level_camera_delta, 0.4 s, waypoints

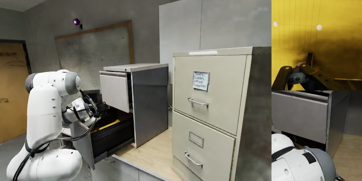R -368 614 1009, 26 97 5, -70 22 -68, 83. Camera 760, -1 24 97, 100 5 0

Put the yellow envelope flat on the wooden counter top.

R502500504500499500500
